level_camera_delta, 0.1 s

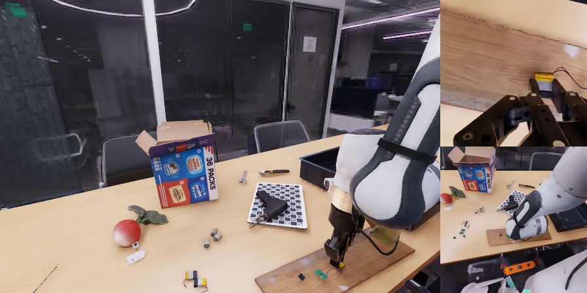R 292 464 429, -1 100 0, -78 -1 -62, 20. Camera 506, -1 32 95, 100 2 0

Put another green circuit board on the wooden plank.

R499513507502499501480
